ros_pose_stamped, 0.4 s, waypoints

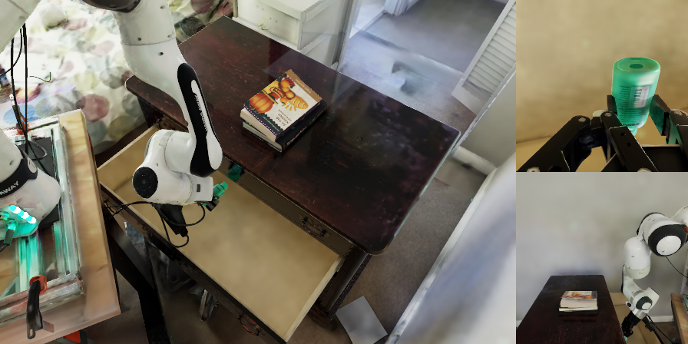R 409 11 -185, 44 27 -85, -34 93 13, 38. Camera 331 -572 771, 21 52 -83, 93 -38 0
pose: {position: {x: 0.4095, y: 0.0114, z: -0.1846}, orientation: {x: -0.149, y: 0.951, z: 0.105, w: 0.248}}
gripper: {position: 0.0379}

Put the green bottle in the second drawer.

pose: {position: {x: 0.4194, y: 0.0126, z: -0.2378}, orientation: {x: -0.141, y: 0.956, z: 0.092, w: 0.240}}
gripper: {position: 0.0004}
